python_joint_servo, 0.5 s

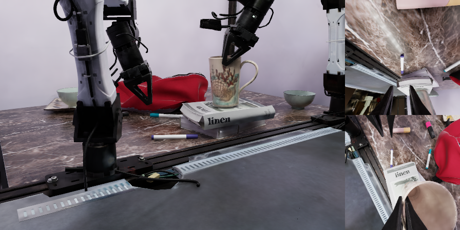R joints 85 99 93 -58 12 15, 97 8 202, 26 41 -87, 89 -46 5, 8. L joints -35 76 55 -66 21 -98, 145 223 113, -17 -33 -93, 88 -48 1, 32. Camera -552 563 269, 83 -49 -25, -51 -86 -1
right.servo_j([1.480, 1.723, 1.625, -1.005, 0.216, 0.267])
right.gripper.move(0.008)
left.servo_j([-0.613, 1.327, 0.968, -1.149, 0.367, -1.705])
left.gripper.move(0.032)

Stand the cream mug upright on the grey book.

right.servo_j([1.489, 1.732, 1.617, -0.946, 0.262, 0.288])
right.gripper.move(0.026)
left.gripper.move(0.033)
